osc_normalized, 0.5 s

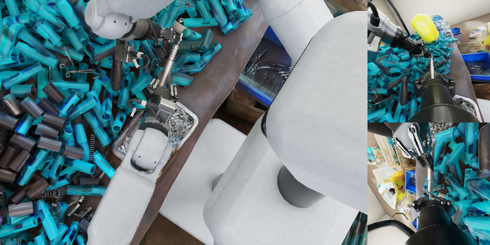R 394 -255 156, -31 -46 -83, 89 15 -42, 8. L 371 -151 143, 37 -75 -55, -92 -25 -29, 21. Camera 141 104 1095, 11 -16 -98, -84 -55 0

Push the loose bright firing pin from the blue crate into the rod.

[0.001, 0.003, -0.001, 0.012, -0.007, 0.000, 0.31, 0.001, 0.003, -0.005, 0.005, 0.001, 0.001, 1.00]
